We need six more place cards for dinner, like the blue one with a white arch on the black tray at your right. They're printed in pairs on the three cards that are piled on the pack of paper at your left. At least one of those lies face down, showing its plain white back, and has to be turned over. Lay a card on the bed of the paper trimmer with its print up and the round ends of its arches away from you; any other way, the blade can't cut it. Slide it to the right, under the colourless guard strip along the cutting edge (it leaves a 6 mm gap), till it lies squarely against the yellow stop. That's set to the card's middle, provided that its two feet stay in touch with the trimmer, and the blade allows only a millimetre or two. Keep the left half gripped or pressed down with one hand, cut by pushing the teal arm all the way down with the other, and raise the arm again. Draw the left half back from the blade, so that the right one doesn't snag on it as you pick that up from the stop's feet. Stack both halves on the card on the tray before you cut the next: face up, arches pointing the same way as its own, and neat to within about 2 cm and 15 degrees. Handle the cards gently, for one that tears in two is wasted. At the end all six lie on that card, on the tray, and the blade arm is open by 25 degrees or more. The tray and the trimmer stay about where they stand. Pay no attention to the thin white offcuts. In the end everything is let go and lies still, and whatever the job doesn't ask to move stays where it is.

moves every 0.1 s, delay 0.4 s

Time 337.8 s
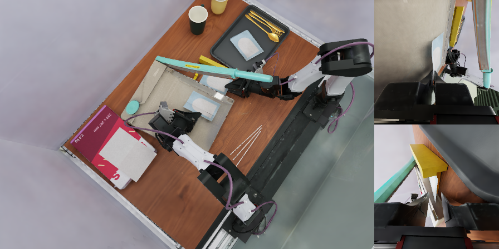C577 R546727349420540545539591488035 L514721315541552575524414546001

R492498497501497500500
R492498497501497500500
R492497497
R495498498
R498501498
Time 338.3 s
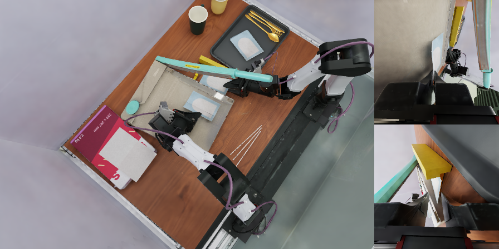C577 R545727349420540545538592488035 L514721315541552575524414546001

R501503499
R501502500
hold
hold
R500494501499500500482
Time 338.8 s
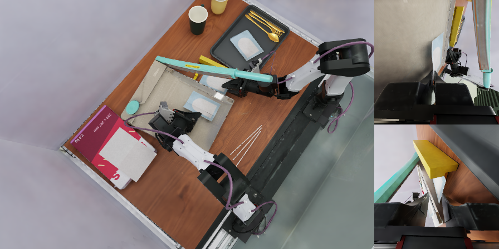C577 R543726349418539543538592490035 L514721315541552575524414546001

R499486501499500500482
R497480502500500500478
R496471502500501502489
R495472502500501504486
R498480502500501503495
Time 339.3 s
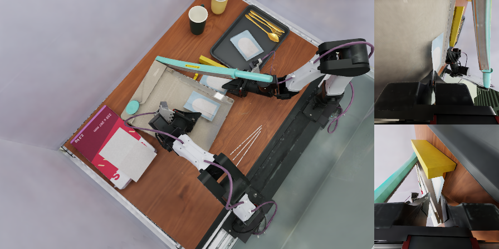C577 R543727348419540543540591490024 L514721315541552575524414546001

R500489502
R501493501
R501494501
R501494501
R509481497
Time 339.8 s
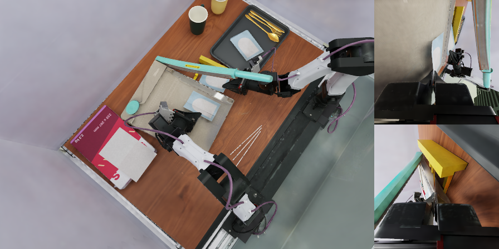C577 R542722349419540543539591490002 L514721315541552575524414546001

R517468493
R519452491
R521448493
R517474494499501497500
R510497496499501494500
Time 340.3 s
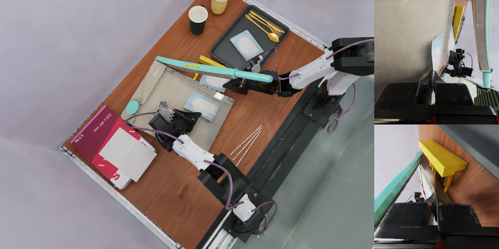C577 R542719349419540543540591490002 L514721315541552575524414546001

R504512498499501494500
R501512498499501496500
R499506498
R497503498
R497502498
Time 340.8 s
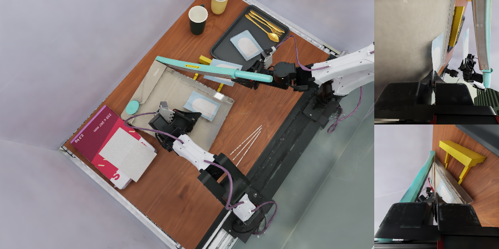C577 R548702347418537543537592490002 L514721315541552575524414546001

R497501499
R497498500
R498495501
R498495501
R498495500
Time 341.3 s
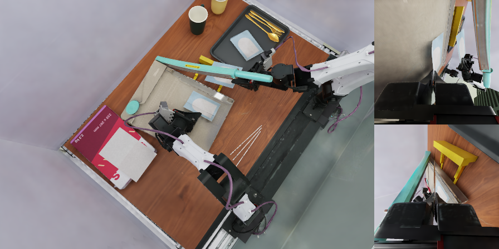C577 R548705347419541543540591489002 L514721315541552575524414546001

R499497500
R499498500
hold
hold
hold
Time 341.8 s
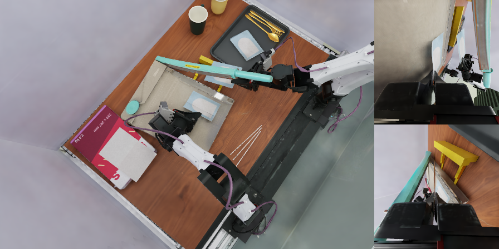C577 R548705347419540543539591489002 L514721315541552575524414546001

hold
R508500513500504500500
R515500527499509501500
R522500538499513501500
R529501545499515502500
R533503545499515501500
R534506543498515501500
R533506543498515501500
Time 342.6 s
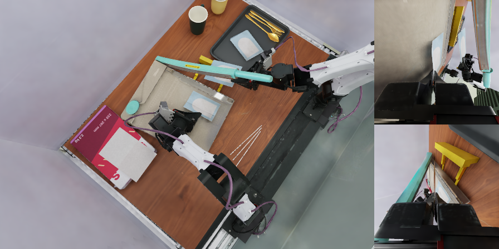C577 R548704349420539545538592488002 L514721315541552575524414546001

R533506542498515501500
R532506541498514501500
R532507540498514501500
R533509539498514501500
R532511536497513501500
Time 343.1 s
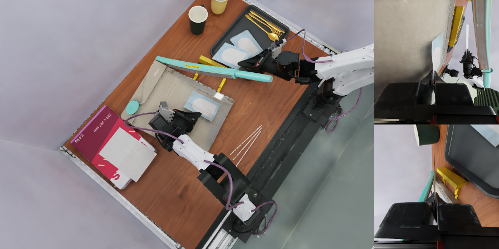C577 R557703367429537560531593480002 L514721315541552575524414546001

R532518532497513501500
R529523527497512502500
R526528522497510501500
R521528516497508500500
R518524512498506500500
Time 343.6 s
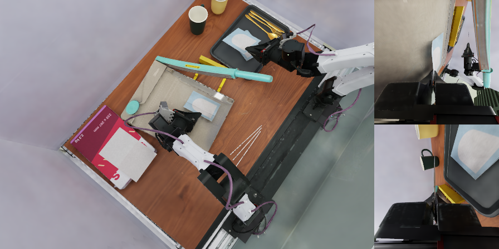C577 R568703386443536574523593472002 L514721315541552575524414546001

R515520508499505501500
R514521507499505500500
R514521505499504500500
R513517504499504499500
R513515502499503499500
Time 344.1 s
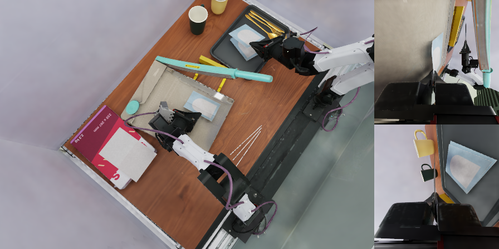C577 R573709393450537578519593469002 L514721315541552575524414546001

R511515501
R511519500
R512522499498502498500
R512520498498501498500
R512514499
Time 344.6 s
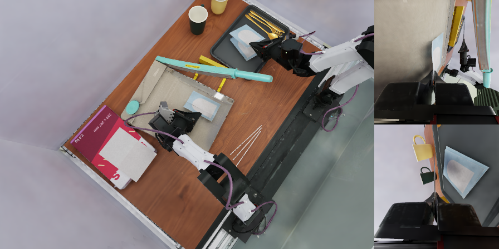C577 R574713395451536580517593468002 L514721315541552575524414546001

R511510499
R511509498
R511511497498501497500
R511513497498501497500
R509511497498501497500
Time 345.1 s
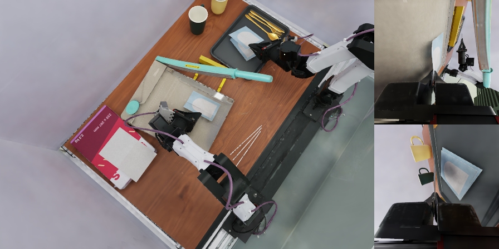C577 R574715396452535580516594468002 L514721315541551575524414546001

R506507499
R502503500
R501502500
hold
hold
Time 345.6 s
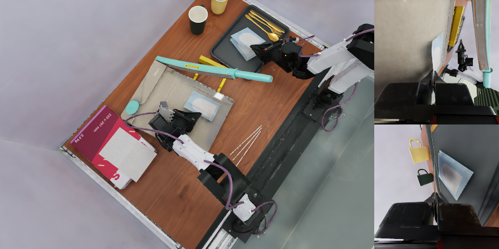C577 R576718395453537580517593467002 L514721315541551575524414546001

R501506499498499497514
R501510498496499495509
R502516497494498493511
R501519496492498492500
R500519495492497492500 L501488498
R499519493493497493500 L503477495
R502512486495497496500 L506467493501499500499
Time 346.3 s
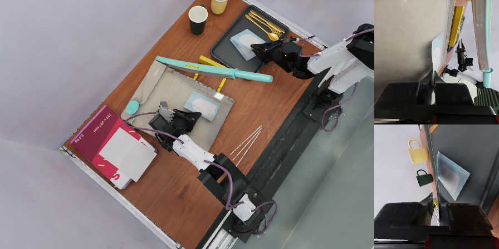C577 R577719395454539580519592466011 L514721315541551575524414546001

R505507480496498497500 L507460492502498500499
R510494471499496496508 L512466492503494497499
R515483465501494495508 L516476492503490492499
R512478473503495496506 L514488495502490491499
R511478474503494495509 L512490501504488491499
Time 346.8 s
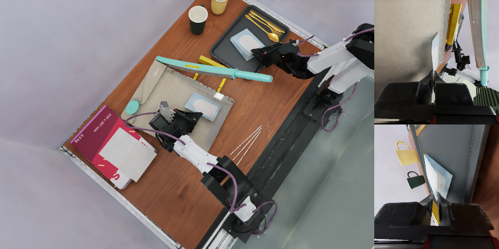C577 R580726393457548576527587460013 L515716314541551575524414545001

R512486470501491490509 L511488507507487492499
R512490467500490488506 L513488506508486493499
R506489462499487492500 L514485508509485493499
R501495459497485495500 L513483511510484494499
R497499462496486496500 L509485512509484495499
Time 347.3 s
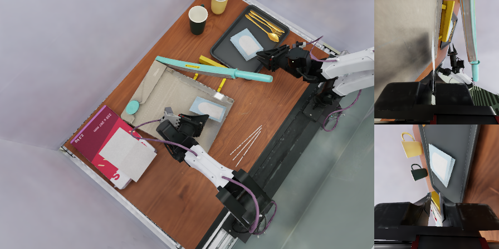C577 R582717383451546574528589464025 L521710309536548580512412547001

R493495460496484500505 L508485512509482495499
R490492457495483502505 L508484512509480494499
R490490459495484503500 L507484510509481495499
R489488457494484505500 L507482510510480494499
R488486457494484505500 L505480511511479494499
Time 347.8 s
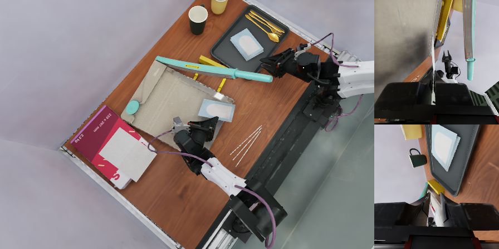C577 R582710370441546566534589469029 L530709308530539587494410543001

R488486460495485506500 L504482510510480494499
R487482459495484507500 L498482510509484497499
R486478457494484508500 L490482511508488500499
R486478460495484508500 L487484510507490502499
R485474458494484509506 L490488508506493502499
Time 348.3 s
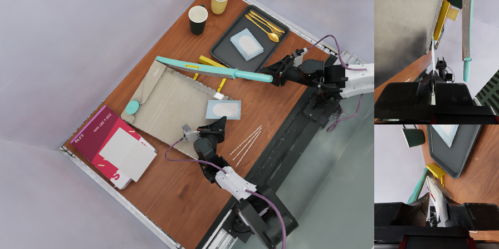C577 R578707355427545551534589471033 L539708307518534593478410537001

R483470458494483511506 L492490507505494502499
R482467460495484512505 L494491506504496502499
R475466460494483514500 L495493505503497501499
R471468463494484514500 L497496503502498501499
R470469465494484514500 L498498502
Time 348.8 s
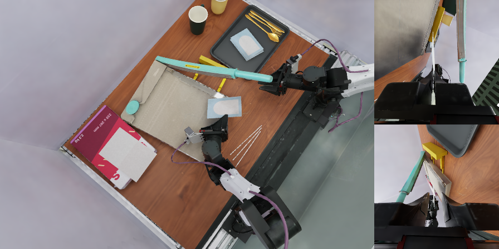C577 R575705341417544535535589472036 L538706309510529595473409531001

R470468470495485515508
R471465475495487516508
R472466479496488515505
R475468482497490514500 L501502500
R478468484498491513500 L501502500
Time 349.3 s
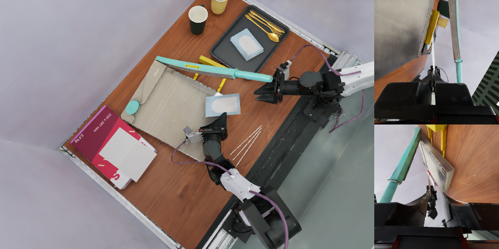C577 R569704330411541518536589473040 L537703310506526596473407527001

R480470487498492512500 L501502500
R482472489499493511500
R482474490499493510500
R483475490499493510500
R485475491500494509500
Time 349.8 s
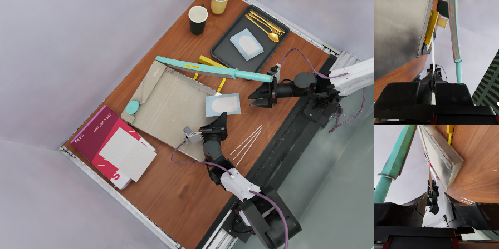C577 R562703324407535507532591472046 L537703310506526596473407526001

R488475492500495509500
R490475494500496508500
R491477495501496507500
R492479495501497506500
R492480495501497506500
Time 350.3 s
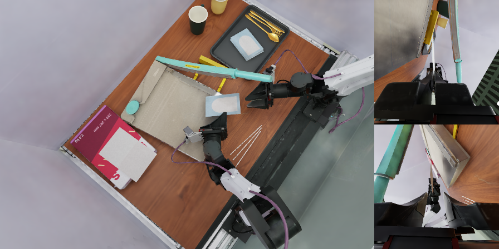C577 R559702322405532503530591471046 L537703310506526596473407526001

R493483496501498505500
R496489496501498504500
R499496497
hold
hold
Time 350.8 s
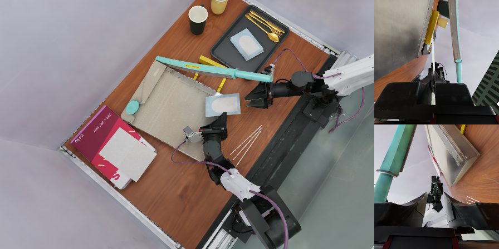C577 R558698322404528501527592472046 L537703310506526596473407527001

R501502500
R501503500
R501503500
R501503500
R501502501
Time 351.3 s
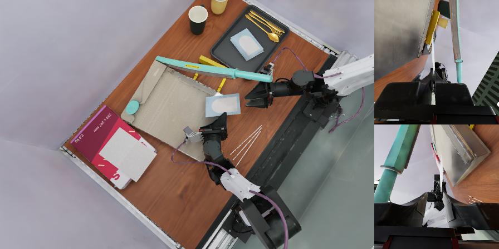C577 R557695321403525500524593473046 L537704310506527596473408527001

R501502501
R501502500
R501502500
R495508499
R490514498
R489514498
R488507499
R488497498499500504500
R487494498499500505500
R488493498499500504500
R488491498499500504490
R487490498499500505490
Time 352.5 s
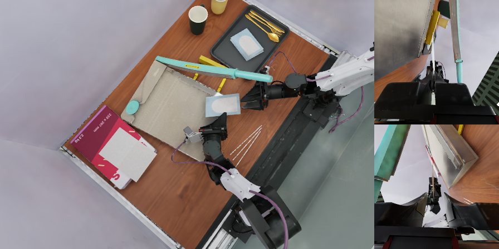C577 R555703321405530500529592473046 L537704310506527596473408527001

R487492499499500504493
R487495499499500503500
R490493499499501503500
R492491499499500503500
R494491499499500503500
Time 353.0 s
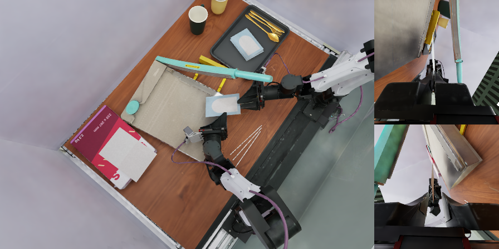C577 R551704321404529500527592473037 L537704310506527596473408527001

R495492499499500503500
R496492499
R496493499
R496493499
R497495499
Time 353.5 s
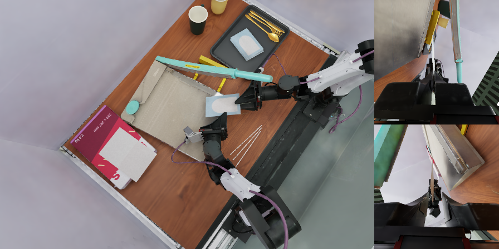C577 R550705321404528500527592473037 L537704310506527596473408527001

R499498499
hold
R501502500
R501502500
R501502500
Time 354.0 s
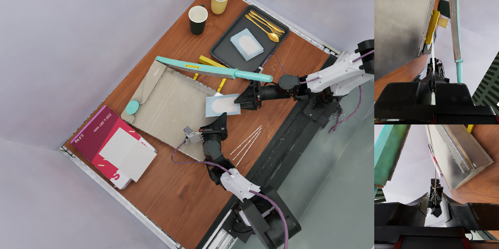C577 R548702320403526500525593473037 L537704310506527596473408527001

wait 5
R501502500500500499464
R501501500501500500464
R501501500501500500477
hold
hold
hold
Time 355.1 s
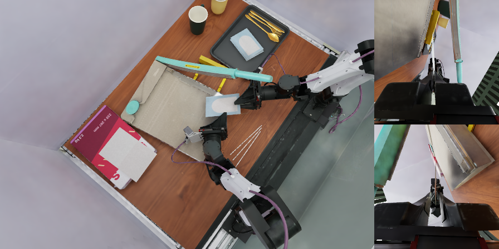C577 R548703320403526500525593472013 L537704310506526596473407527001

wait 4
L500501500500500499519
L500500500500500499519
L500501500500500499517
R501503501
R501504502
R501504502
R500504502
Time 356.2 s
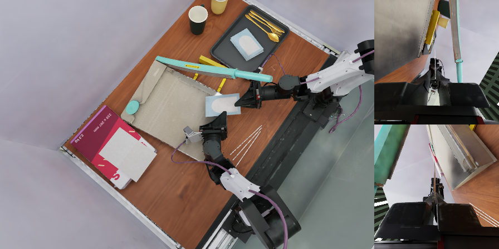C577 R548702320403524500524593473001 L537704310506527596473408527018

R503506516500502498500 L498495487500500502510
R505509531500503497500 L497492474500500503510
R505508528500503498500 L498493474500500503507
R508503532501506498500 L496497475499499507500
R513499529501508498500 L497504481496500510500
R515497530502509497500 L495510482494499511500
R517493539502513497500 L492509481494499514505
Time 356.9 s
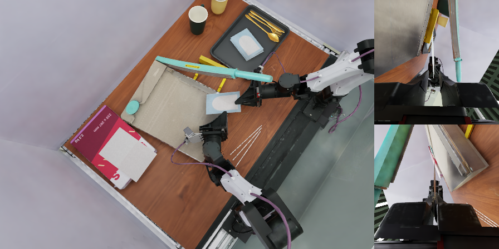C577 R549704325404526503524593472002 L537701308506525597474407526028

R517494543502515496500 L491508482494499517505
R518500542502515495500 L492510483494499517500
R520504544502517493500 L491508485494499518500
R521505544502517493500 L489506485494498519500
R521503542502517493500 L487506486494497519500
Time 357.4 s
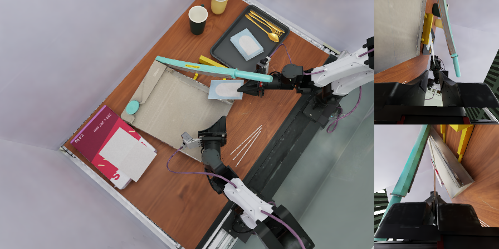C577 R554703339405528517522593471002 L534698302502526597487404526033

R521502544503517494500 L485503487495497520505
R522503545503517493500 L484502487495496521505
R521504543502517493500 L483502488495496520500
R522503544502517493500 L481499488496496521500
R521500543502517494500 L481499488496496522500
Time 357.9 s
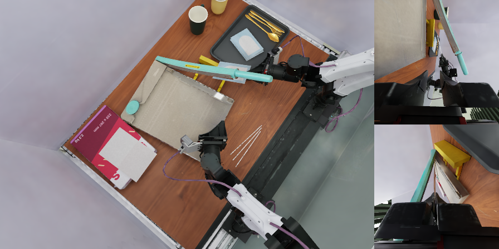C577 R560702355413531537520593469002 L532699298497529596507405529034

R520498543503516495500 L481499489496496521500
R519498544503517495500 L481498489496496522500
R518498545504518496500 L481497488496495522500
R515497542504517497500 L481497488496495521500
R514503543504517497500 L481496488496495522506
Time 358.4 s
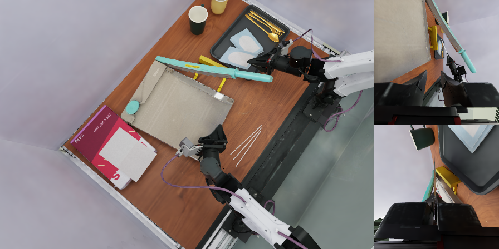C577 R568706372425537555521592467002 L528698294490530595527409532037

R513507544504518497500 L480497487496495522506
R511504541505516499500 L481499488496495521505
R508503537506515501500 L479498486495495523500
R505501534507513502500 L479499484495495525500
R502502527506510503500 L477499482494495527500
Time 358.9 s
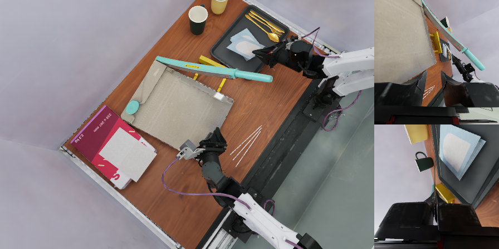C577 R575711384439541568522591465002 L524697291483529594544417533040

R500504520505507504500 L477499481494495528500
R499498514504504504500 L478502481494495529506
R500496510503503503500 L479504480493495528506
R501495507502502502500 L479506480493495528507
R502496505 L479504480494495529500
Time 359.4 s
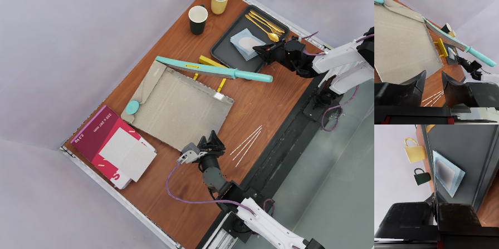C577 R579719394452542577521591464002 L519694288473524593564432536043

R502497505 L478502481494495530500
R502498505 L479501481494495530500
R502500504 L478501482492496530500
R501500502 L478502482491497529500
L477505483488497528500
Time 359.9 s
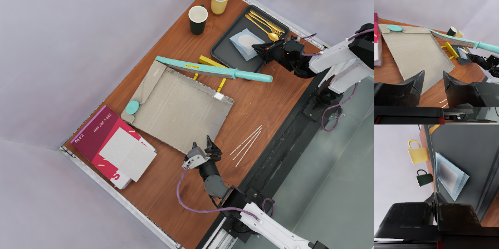C577 R578718396452538579518593467001 L512693281464518591582460541051

L479508483486499527500
L480513484483500525500
L479514484481500524500
L478516485479500522500
L478516485478500521500
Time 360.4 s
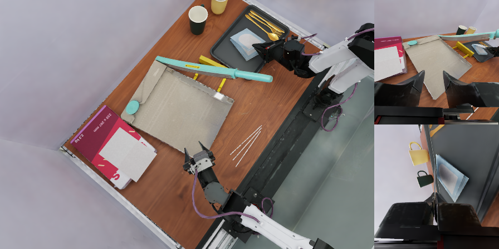C577 R579718397453538580518593466002 L504691276456514589589492545051

L477512485478499521500
L476511484478499521500
L475512483478498520500
L473512482477497520500
L472512481477497521500
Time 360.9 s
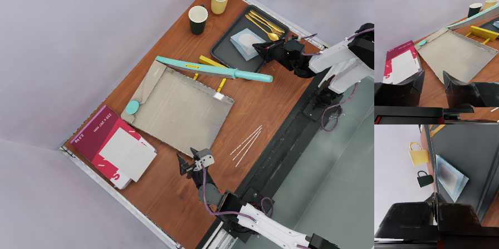C577 R579718397453538580518593466002 L497696272453520586588521543051

L472512481477496521500
L472512480477496521500
L472510480477496521500
L471507480478496522500
L470505480478496523500
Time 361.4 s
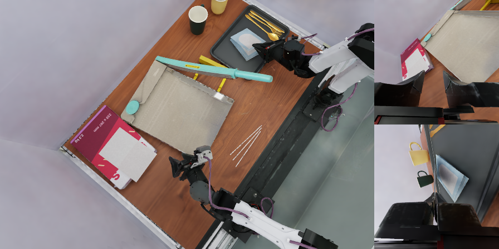C577 R579718397453538580518593466002 L490701269450530581581549532051

L469503480478496523500
L469502480479497524500
L469501480479497524500
L469500480479497525500
L472501481480496523500
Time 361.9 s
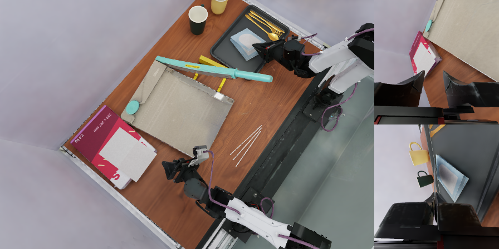C577 R579718397453538580518593466002 L483707264443539573569571516051

L475500481481496521500
L479500482484496518500
L485499484488496514500
L488500485490496511500
L490502485491496510500
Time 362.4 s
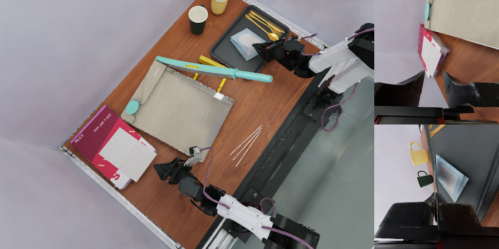C577 R579718397453538580518593466002 L474710260435540564551586497051

L490505485490496509500
L491507484490496509500
L491507484490496509500
L493505485492496507500
L496503486494496505500
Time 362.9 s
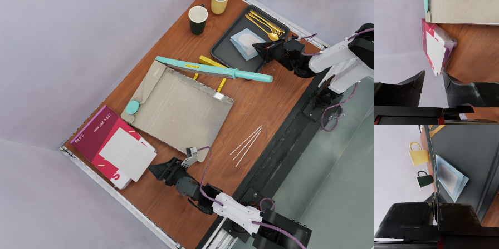C577 R579718397453538580518593466002 L469709258429538560538592487051

L498502488496496503500
L499502488497496502500
L500503488498496501500
L500504488498496501500
L500503490498497501500
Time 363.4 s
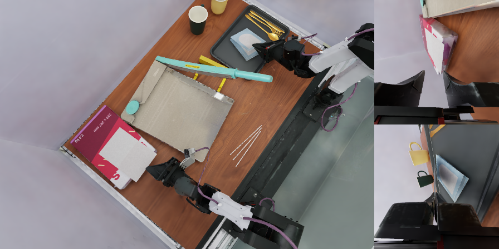C577 R579718397453538580518593466002 L466710257427537557531593479051

L500501494
L500499498
hold
hold
hold
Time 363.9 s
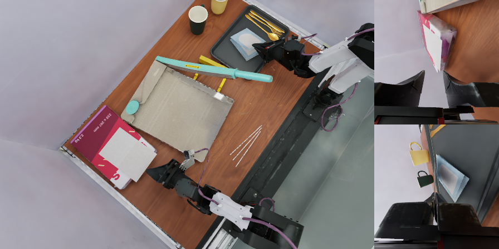C577 R579718397453538580518593467002 L466711254425538554531593478051

hold
R501503500498500498514 L492508507
R501507499496500496509 L483516513
R502513498495499494511 L478518517
R503517496493499492500 L474509518
R504520494493498492500 L473491520503500505500
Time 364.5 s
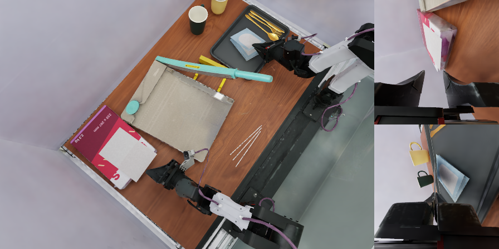C577 R579718397453538580518593467002 L466711253424537553530593478051

R504522493492498492500 L474486522504500506500
R508519486493498494500 L482490517503500503500
R512517480494498495500 L490495512
R516508471496497495505 L494496508
R521502465498496495505 L495496508
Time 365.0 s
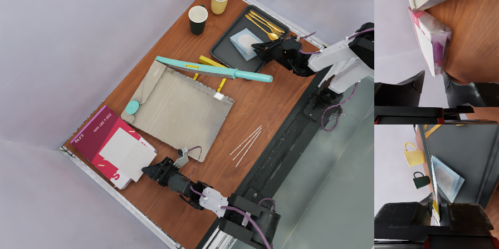C577 R579721397455544578523590463013 L460718256424540552532592477051

R519502470498497494500 L496496508
R520502477499498493511 L496496508
R520508482498498490511 L496498507
R521510481498497488508 L498501504
R519511482498497488500 L500504501
